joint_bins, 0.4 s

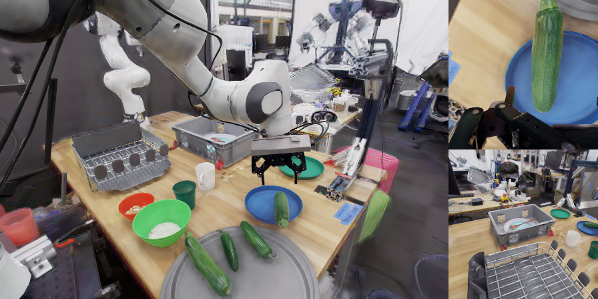R joints -35 42 27 -97 -32 138 -37, 681 -146 115, 8 -9 -99, -69 72 -12, 88. Camera 235 -523 502, 51 75 -43, 81 -58 -5

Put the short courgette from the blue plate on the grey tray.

130 139 123 130 120 138 132 191
